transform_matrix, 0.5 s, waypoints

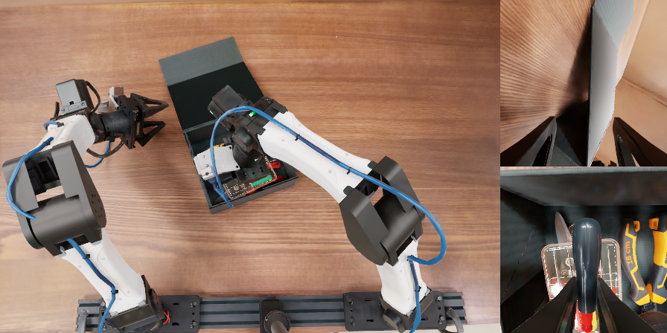R 285 70 62, -11 22 -97, 95 32 -3, 18. L 422 239 61, 42 -76 -49, 52 -24 82, 51. Camera 30 57 935, 29 -2 -96, -2 -100 1
right matrix: -0.308 0.945 -0.106 0.285 0.920 0.325 0.221 0.070 0.244 -0.029 -0.969 0.062; gripper: 0.018
left matrix: 0.740 0.524 0.422 0.422 0.602 -0.237 -0.762 0.239 -0.299 0.818 -0.491 0.061; gripper: 0.051

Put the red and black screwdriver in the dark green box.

right matrix: -0.313 0.946 -0.089 0.281 0.915 0.325 0.238 0.068 0.254 -0.007 -0.967 0.063; gripper: 0.000
left matrix: 0.740 0.523 0.422 0.422 0.602 -0.237 -0.762 0.239 -0.299 0.818 -0.491 0.061; gripper: 0.050
